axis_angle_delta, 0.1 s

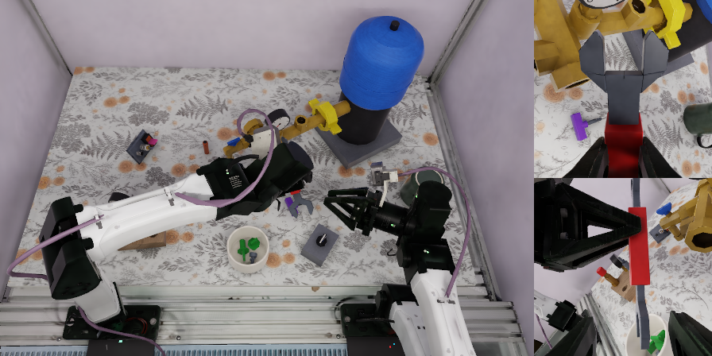R 197 -162 238, 42 90 -10, 65 -37 -66, 43. L 261 -68 250, 67 -34 -66, 4 -87 49, 19. Camera -161 4 956, 49 -4 -87, -1 -100 4

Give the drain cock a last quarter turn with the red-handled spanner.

right position: 0.3 0.2 0.1; rotation: 0.39 -0.89 0.22 2.3; gripper: 4.4
left gripper: 0.0
